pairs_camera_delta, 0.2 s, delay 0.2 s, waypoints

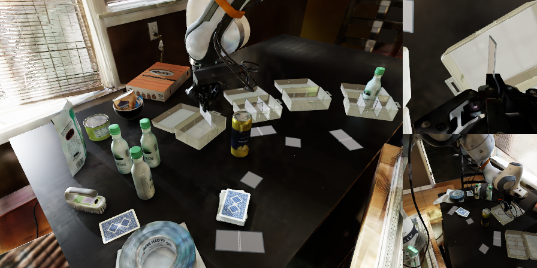R 15 -90 862, 4 76 64, -93 26 -25, 5. Camera 546, -3 -80 -60

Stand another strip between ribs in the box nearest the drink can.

position x=-1 y=+0 z=+1 rotation rx=-0.2 ry=+0.0 rz=+0.1 grip=-5
